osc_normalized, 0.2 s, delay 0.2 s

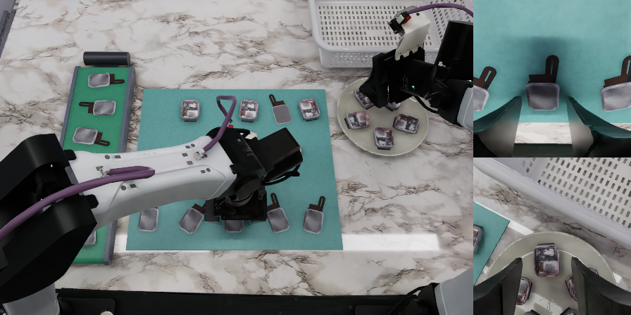R 457 -274 74, 70 42 -58, 50 -86 -1, 55. L 186 3 18, 15 2 -99, 4 -100 -1, 52. Camera 7 3 704, 40 0 -92, 2 -100 1

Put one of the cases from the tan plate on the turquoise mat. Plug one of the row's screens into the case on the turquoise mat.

[0.002, 0.000, 0.011, 0.000, 0.000, 0.000, -0.27, 0.000, 0.000, 0.000, 0.000, 0.000, 0.000, -0.17]
